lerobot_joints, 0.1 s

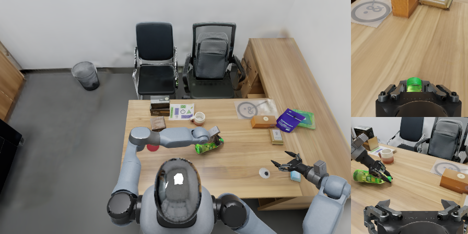R joints -119 40 107 94 36 -24 -77, 295 -565 231, 70 41 -59, 50 -87 -1, 103. L joints 165 92 -109 -73 -86 34 -11, 481 -322 25, 24 -61 -76, -93 -36 -1, 29. Camera -99 11 1280, 52 -1 -85, 0 -100 1
{"right_j1.pos": -118.7, "right_j2.pos": 39.9, "right_j3.pos": 107.3, "right_j4.pos": 94.1, "right_j5.pos": 36.4, "right_j6.pos": -24.0, "right_j7.pos": -76.6, "right_grip.pos": 100, "left_j1.pos": 164.6, "left_j2.pos": 91.5, "left_j3.pos": -108.6, "left_j4.pos": -73.0, "left_j5.pos": -86.4, "left_j6.pos": 33.7, "left_j7.pos": -11.2, "left_grip.pos": 28}

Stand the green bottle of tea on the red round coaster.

{"right_j1.pos": -118.7, "right_j2.pos": 39.9, "right_j3.pos": 107.3, "right_j4.pos": 94.1, "right_j5.pos": 36.4, "right_j6.pos": -24.0, "right_j7.pos": -76.6, "right_grip.pos": 100, "left_j1.pos": 163.9, "left_j2.pos": 90.9, "left_j3.pos": -109.3, "left_j4.pos": -74.4, "left_j5.pos": -87.0, "left_j6.pos": 34.6, "left_j7.pos": -11.9, "left_grip.pos": 24}
